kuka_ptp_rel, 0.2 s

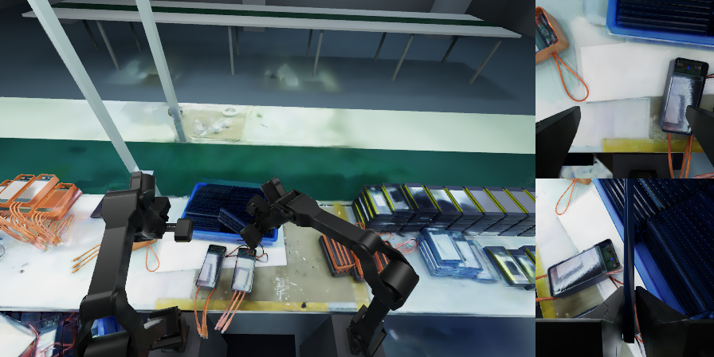R joints 41 99 78 -35 -25 -7, 281 72 153, 10 65 -75, 84 -46 -28, 6. L joints 12 71 74 -81 3 11, 220 311 197, 21 0 -98, 2 -100 0, 85. Camera -102 30 815, 68 -2 -73, 1 -100 3

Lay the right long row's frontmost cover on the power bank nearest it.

R: PTP_REL {A1 2.21, A2 -6.12, A3 -12.51, A4 16.17, A5 0.17, A6 19.61}
R: GRIP(0.0)
L: PTP_REL {A1 -3.56, A2 1.73, A3 1.51, A4 -0.64, A5 1.26, A6 -4.13}
L: GRIP(86.0)
